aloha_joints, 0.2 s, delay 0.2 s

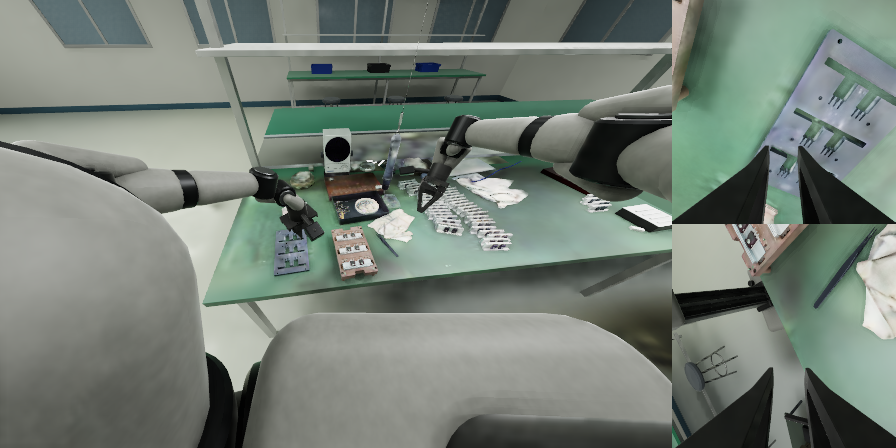R joints -77 30 -74 -53 22 38 -99, 504 -207 182, -47 34 -82, 75 -34 -57, 23. L joints -63 49 -74 -91 -22 -16 -63, 481 168 83, -1 -5 -100, -62 78 -3, 21. Torso joints 572. Base. Camera 62 59 567, 70 0 -72, 0 -100 0
[-1.101, 0.857, -1.298, -1.596, -0.376, -0.278, -1.103, 0.23, -1.336, 0.519, -1.295, -0.929, 0.376, 0.657, -1.729, 0.25, 0.572, 0.000, 0.000, 0.000]

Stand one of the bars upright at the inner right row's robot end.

[-1.120, 0.852, -1.315, -1.701, -0.229, 0.084, -1.126, 0.22, -1.336, 0.519, -1.295, -0.929, 0.376, 0.657, -1.729, 0.27, 0.572, 0.000, 0.000, 0.000]
